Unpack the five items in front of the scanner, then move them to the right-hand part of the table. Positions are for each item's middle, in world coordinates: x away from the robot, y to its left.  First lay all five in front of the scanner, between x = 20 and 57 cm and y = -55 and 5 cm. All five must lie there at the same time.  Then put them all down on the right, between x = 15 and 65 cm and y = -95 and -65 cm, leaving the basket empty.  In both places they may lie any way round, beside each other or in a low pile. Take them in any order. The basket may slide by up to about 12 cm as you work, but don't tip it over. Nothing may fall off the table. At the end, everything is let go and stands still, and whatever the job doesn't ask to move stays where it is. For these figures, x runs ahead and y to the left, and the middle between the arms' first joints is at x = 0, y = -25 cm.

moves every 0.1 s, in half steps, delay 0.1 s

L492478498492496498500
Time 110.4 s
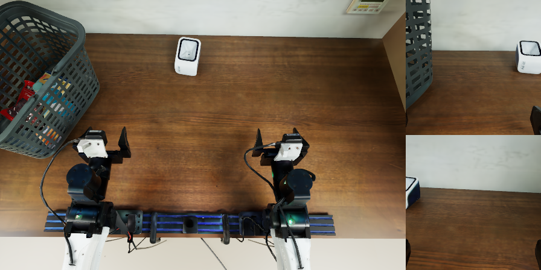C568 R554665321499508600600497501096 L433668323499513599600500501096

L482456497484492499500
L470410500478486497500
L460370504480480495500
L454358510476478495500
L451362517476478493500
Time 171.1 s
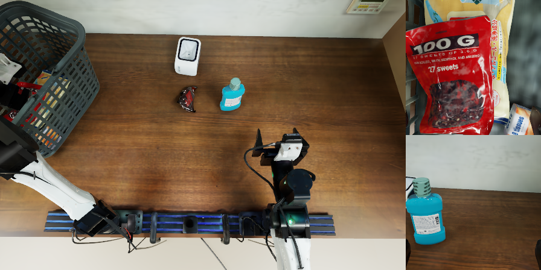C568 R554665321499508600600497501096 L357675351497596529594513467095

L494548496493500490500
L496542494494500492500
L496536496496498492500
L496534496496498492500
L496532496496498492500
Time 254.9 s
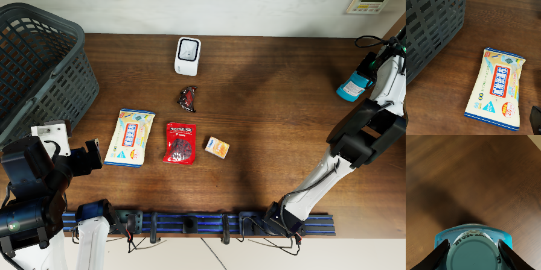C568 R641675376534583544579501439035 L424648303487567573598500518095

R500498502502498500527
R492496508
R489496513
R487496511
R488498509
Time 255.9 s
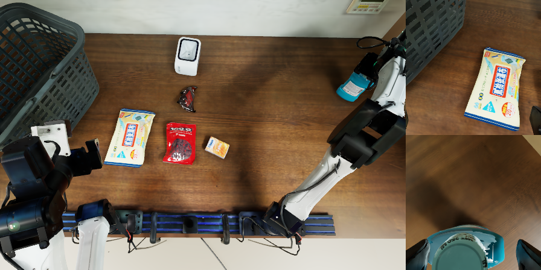C568 R643675375534583544579500438065 L424648303487567573598500518095

R498496498
R498494500
R500494500
R500492500
R500492500
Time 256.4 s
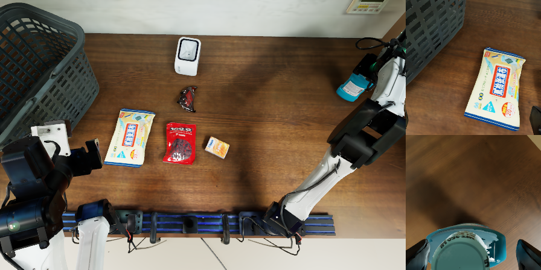C568 R642676375534583544579501438065 L424648303487567573598500518095

R500492500
R500492500
R500492500
R500492500
R500492500
R500492500
R500492500
R500494500
R500496500
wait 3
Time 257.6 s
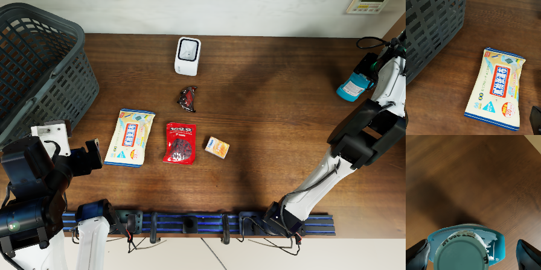C568 R642675375534583545579501438065 L424648303487567573598500518095

R489478489498502500525
R481456475498502500525
R452434470498496498512
R428422472496492496500
R411452489492488498500
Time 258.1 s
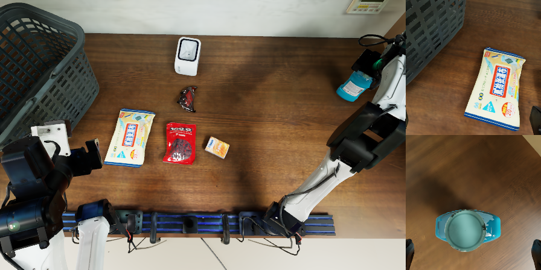C568 R638667371533583544579501439090 L424648303487567573598500518095

R408486505490488501500
R412520509486490503500
R444534501486496505500
R446528501488498503500
R440520501490498503500
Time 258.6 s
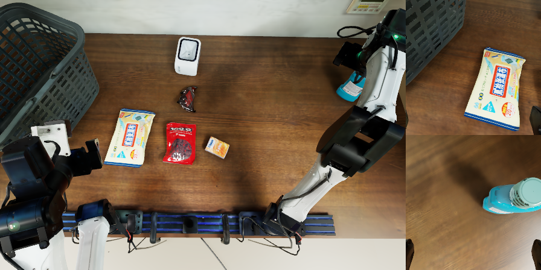C568 R620662373528585544585499448090 L424648303487567573598500518095

R422516504490496503500
R440514503492498502500
R442516501492500502500
R440520499490500503500
R424524500488498503500
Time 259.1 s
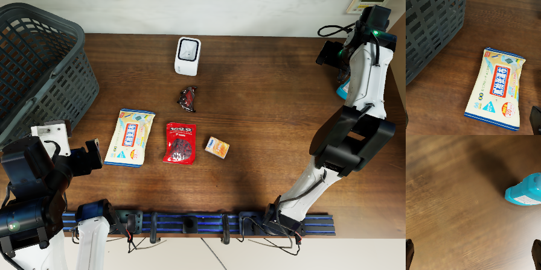C568 R607663375525587543588498453090 L424648303487567573598500518095

R442518501492500502500
R442518499492500502500
R440520495492500500500
R424522498490498501500
R442520497492498500500
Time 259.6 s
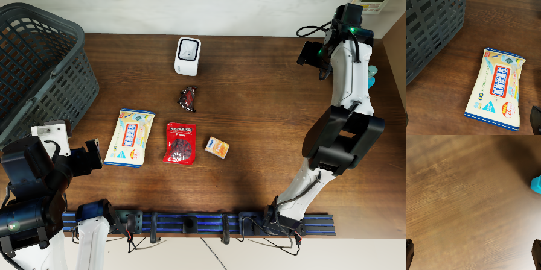C568 R592665376521589541591498458090 L424648303487567573598500518095

R446520497494500500500
R442522493492500500500
R426522496492498500500
R442518497494500500500
R446522493494500500500
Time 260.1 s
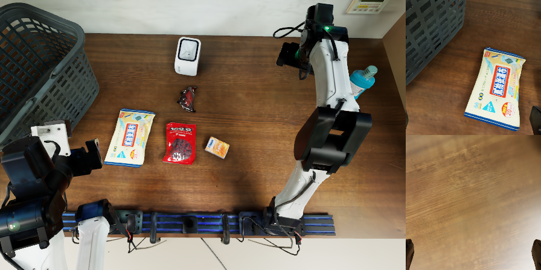C568 R575667377516590540594498466090 L424648303487567573598500518095

R443522491492500500500
R427524492492498500500
R444522495494498500500
R445524491492500500500
R441526491492500498500
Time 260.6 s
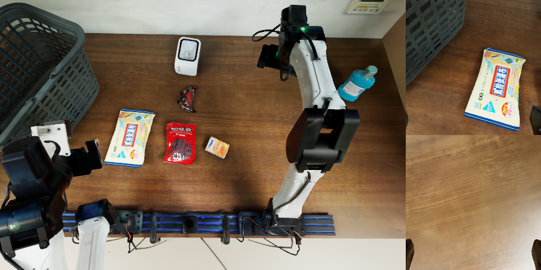C568 R563669377513591539595499470090 L424648303487567573598500518095

R425528490492498498500
R443528491494498498500
R447534489492500498500
R445536489492500498500
R427534490494498498500
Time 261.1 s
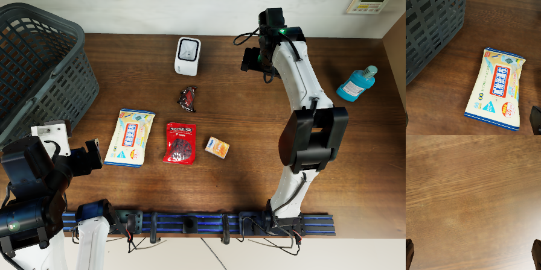C568 R549670376510592538597499475090 L424648303487567573598500518095

R445534491492500498500
R447538491492500498500
R445544491492500498500
R427550488492496496500
R445550491490498497500
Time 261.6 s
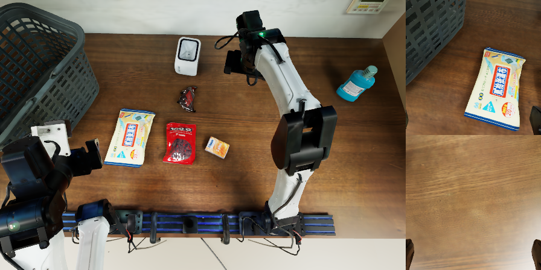C568 R535671374506592538598501481090 L424648303487567573598500518095

R447556491490500497500
R445562491490500497500
R429566488490498495500
R445562489490498495500
R447566489490500495500
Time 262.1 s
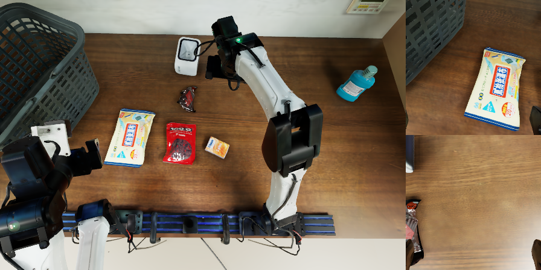C568 R520673371503592538599502488090 L424648303487567573598500518095

R445566491490500495500
R431570486490498495500
R447564489492498494500
R448560493494500494500
R445562491494500494500
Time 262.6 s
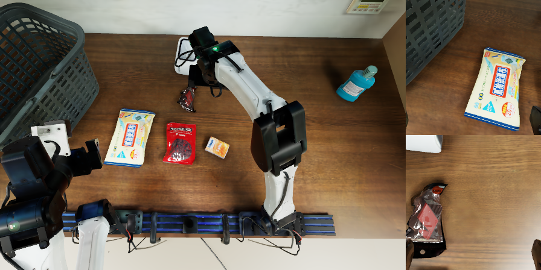C568 R507678368500593536600503493090 L424648303487567573598500518095

R437570487494498494500
R448562493494500494500
R460558494496502494500
R468556498496502494500
R470554500498502494500
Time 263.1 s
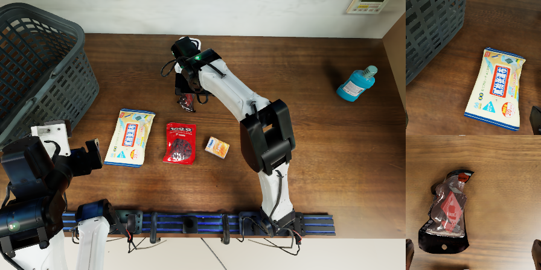C568 R496684365498594535600503498090 L424648303487567573598500518095

R472554497496502492500
R478552499496502492500
R482548501496504492500
R484542505498504494500
R484538507500504494500
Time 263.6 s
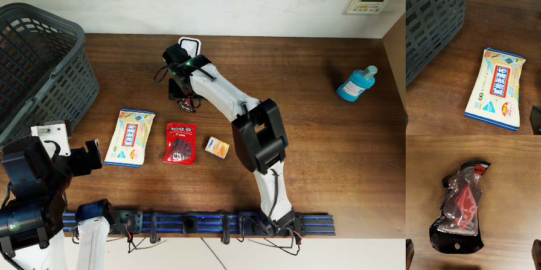C568 R491688363498594534600502500090 L424648303487567573598500518095

R484536507500502494500
R482538505500502494500
R486536507500504494500
R492534508498504494500
R497532510498504494500
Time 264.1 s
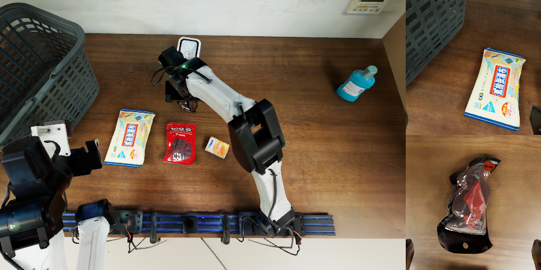C568 R488690362498594534600502501090 L424648303487567573598500518095

R499532512498504494500
R499530510498504494500
R499530510498504494500
R502528506498504494500
R502516502
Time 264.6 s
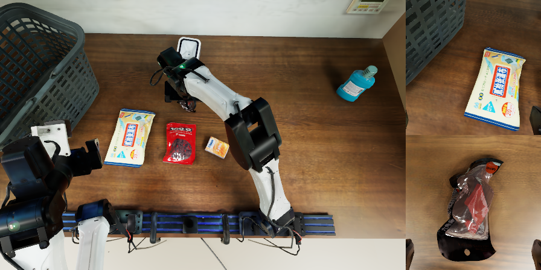C568 R488692363499594533600501500090 L424648303487567573598500518095

hold
hold
hold
hold
hold
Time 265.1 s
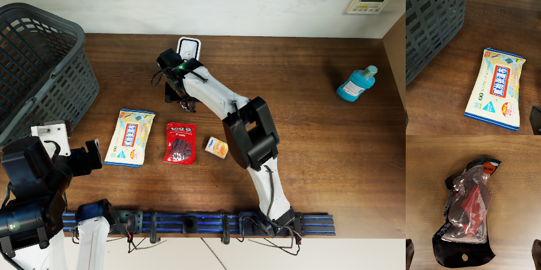C568 R488693363501594533600500498090 L424648303486567573598500518095

R492524508500510500500
R487542519500518500500
R487548517500520500500
R495548514500516500500
R499534516502510502500
R499526520502506502500
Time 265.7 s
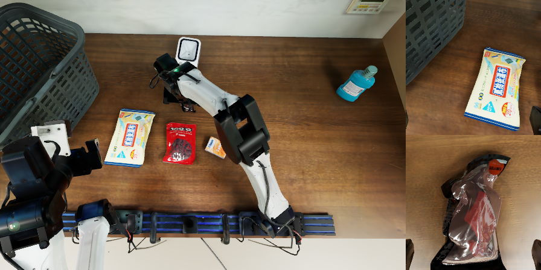C568 R486702365504595532600499490090 L424648303486567573598500518095

R501522518
R505522516
R507520514
R507518514
R509520512
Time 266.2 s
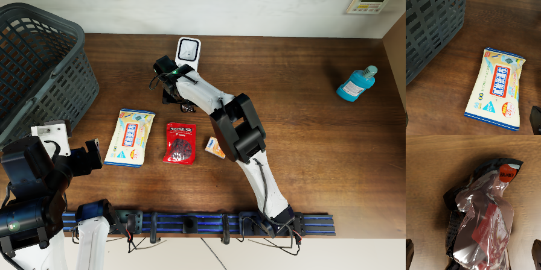C568 R485706367504594533599499489090 L424648303486567573598500518095

R509522512
R509518510
R508512508
R510506507
R510506507
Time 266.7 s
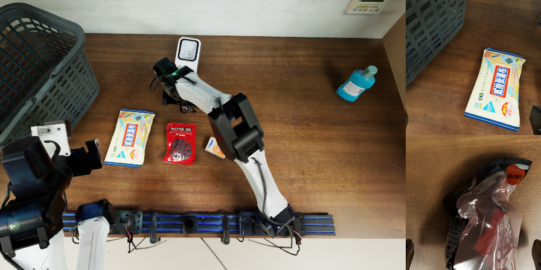C568 R485708368504594533599499489090 L424648303486567573598500518095

R510506507
R510506505
R510506503
R506506500
R502504498
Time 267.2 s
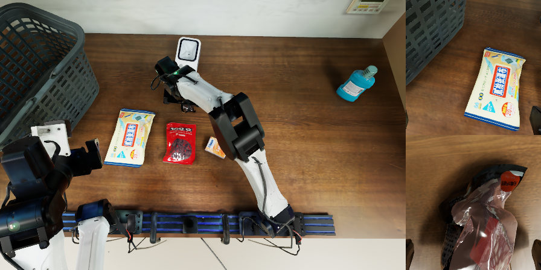C568 R486708369504594533599500488090 L424648303486567573598500518095

R500504498
R500504496
R502504496
R502502498
R502502496
R502502496
R502502496
R502502496
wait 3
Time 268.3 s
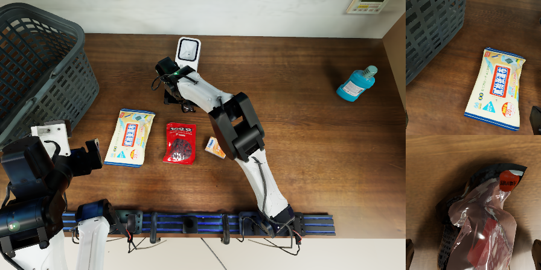C568 R486709369504594533599499489090 L424648303486567573598500518095

hold
R500500500500500500460
R500500500500500500460
R500500498500500500460
R500500498500500500460
R500500498500500500460
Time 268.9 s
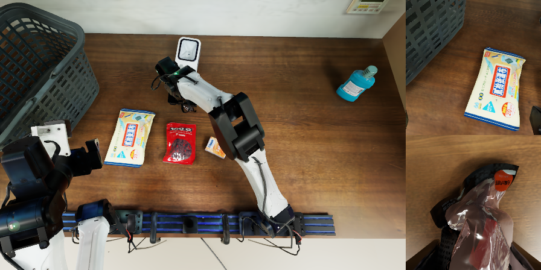C568 R486709369504594533599499489046 L424648303486567573598500518095

R500500498500500500460
R500500498500500500460
R500500498500500500460
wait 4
R504472500
R508444502500500504490
R537408510502500506490
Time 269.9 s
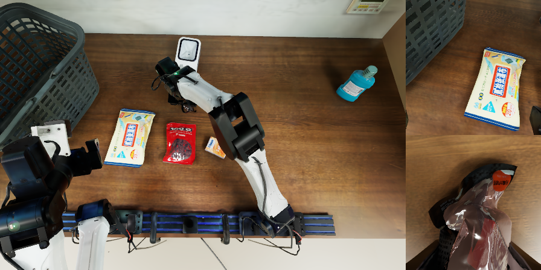C568 R487709368505594533599498489045 L424648303486567573598500518095

R559374525507502512490
R574372532511504513490
R578384528511504513490
R575412514507502510490
R548440505502500506490
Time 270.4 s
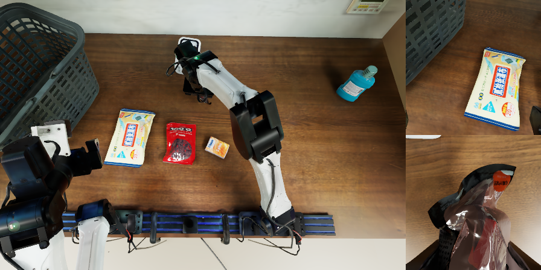C568 R502695371504595531599500484044 L424648303486567573598500518095

R550450503502500506490
R558450503504502506490
R572442504504504506490
R559440511508504506490
R558442507508502506490
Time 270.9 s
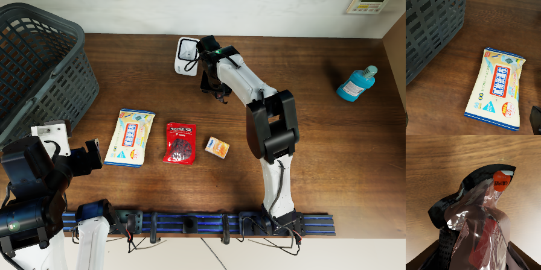C568 R516693370506596526598500481044 L424648303486567573598500518095

R564450501506502506490
R572452500504502506490
R558452505506502504490
R558452503508502504490
R562454499506502504490
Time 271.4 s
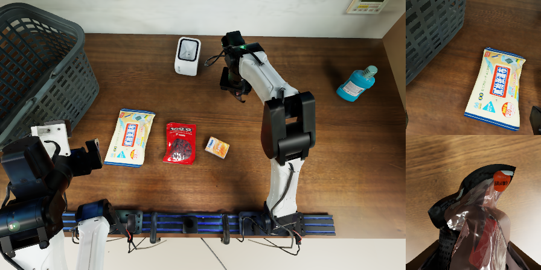C568 R531691370507597523597499476044 L424648303486567573598500518095

R572454496506502504490
R562454503508502504490
R562456499508502502490
R562458495508502504490
R572460492508502502490
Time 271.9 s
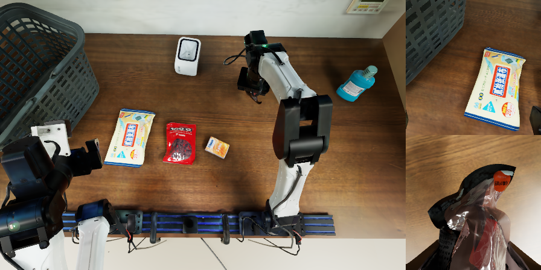C568 R547690368507598521596499472043 L424648303486567573598500518095

R560458499508502502490
R560460501510502501490
R564460497510502501490
R576460492510504501490
R560460499512502501490
